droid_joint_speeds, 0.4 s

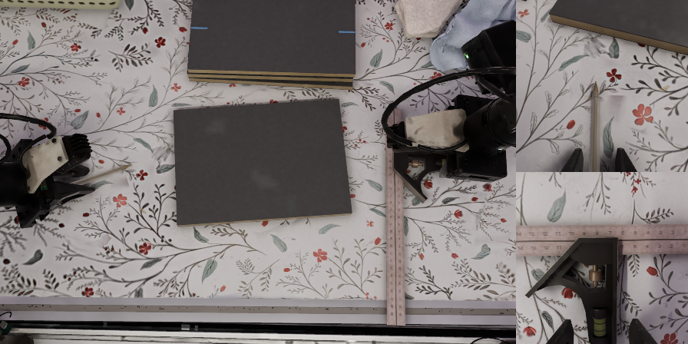R joints 23 98 59 -44 -12 -65, 280 -244 39, 3 24 -97, 100 -3 2, 46. L joints -8 89 25 0 40 52, 246 255 15, 24 -69 -68, -93 -36 2, 24. Camera -7 -1 875, 30 1 -95, 1 -100 -1

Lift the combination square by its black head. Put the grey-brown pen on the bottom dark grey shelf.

[0.00, 0.00, -0.03, 0.03, 0.00, -0.02, 0.52, 0.01, 0.02, 0.00, 0.02, 0.01, 0.01, 0.75]
